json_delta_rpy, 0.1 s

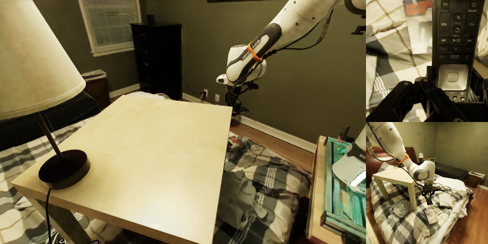R 547 -88 297, -1 0 -100, -76 65 1, 50. Camera 267 732 818, 49 -66 -57, -82 -57 -4

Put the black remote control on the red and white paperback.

{"arm": {"position": {"x": -1.1, "y": -3.2, "z": -14.8}, "rotation": {"roll": 0.1, "pitch": -0.1, "yaw": 0.7}, "grip": 0.12}}
